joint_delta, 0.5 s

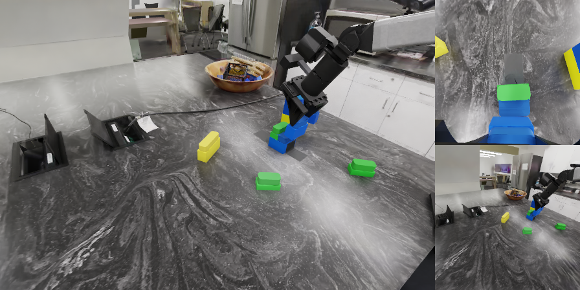R joints -8 102 85 -45 5 11, 401 -68 128, 46 -16 -87, -36 -93 -1, 56. Camera 288 568 460, 43 -69 -58, -84 -54 2

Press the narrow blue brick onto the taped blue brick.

R480555568466474457489
